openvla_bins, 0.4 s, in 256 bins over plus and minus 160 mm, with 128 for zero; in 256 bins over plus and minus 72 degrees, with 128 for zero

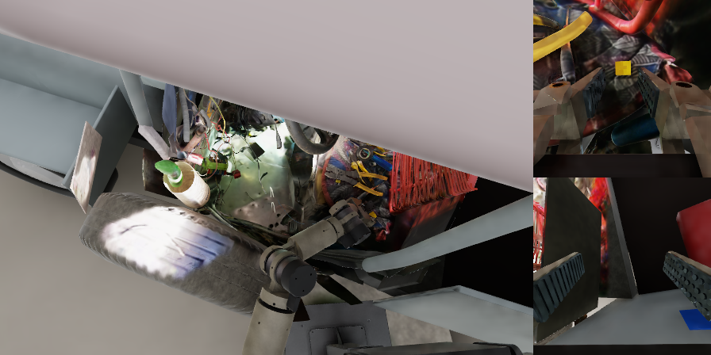R 886 242 1020, -9 -23 97, 79 58 21, 76. L 361 130 1334, 50 14 85, 45 80 -39, 35. Camera 1329, 6 -36 -93

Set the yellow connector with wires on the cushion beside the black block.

128 128 128 128 128 128 255 132 129 132 125 129 125 118
